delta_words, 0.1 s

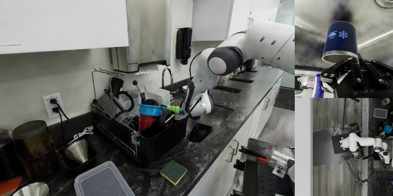R 326 506 1056, 8 70 71, -99 0 11, 9. Camera 475, -1 37 93, 100 3 0

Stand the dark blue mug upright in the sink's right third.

R down 6 away 1 tipaway 0 close 9
